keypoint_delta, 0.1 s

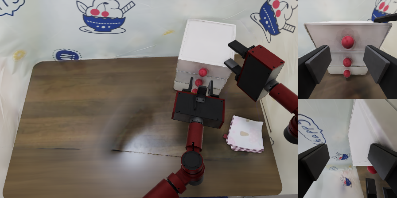R 242 561 414, -50 18 84, 9 98 -16, 66. L 153 642 353, 22 20 95, 97 0 -22, 55. Camera 831, -3 91 42, 100 3 0

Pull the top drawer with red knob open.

R500502500499496500500505498 L500500500504500499495500501
